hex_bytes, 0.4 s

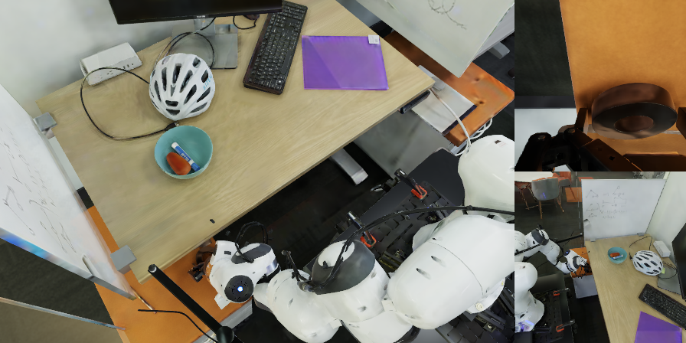R -160 1201 301, -36 83 43, -79 -2 -61, 87. Camera 987, 1 89 46, 100 -1 0

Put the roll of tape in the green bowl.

7F98057F98008008000EB
